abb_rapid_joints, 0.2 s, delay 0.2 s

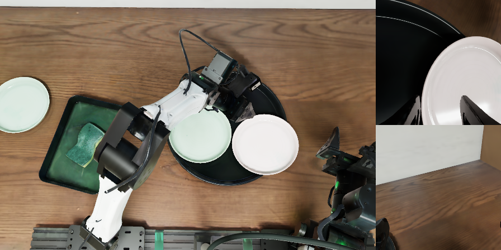R joints -23 10 13 -11 -3 4, 226 -338 224, 93 -34 -16, -35 -93 -5, 96. L joints -35 125 88 -23 39 2, 351 -125 75, -6 -72 -69, -73 -44 53, 35. Camera 25 31 899, 32 1 -95, 2 -100 -1
T_ROB_R: MoveAbsJ [-23.2,10.1,12.7,-11.0,-2.7,3.9], vmax, fine, tool0;
T_ROB_R: g_MoveTo 95.6;
T_ROB_L: MoveAbsJ [-35.2,125.5,87.7,-23.3,39.2,2.2], vmax, fine, tool0;
T_ROB_L: g_MoveTo 34.7;

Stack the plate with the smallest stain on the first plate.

T_ROB_L: MoveAbsJ [-36.3,131.2,87.2,-21.9,37.3,0.6], vmax, fine, tool0;
T_ROB_L: g_MoveTo 35.6;
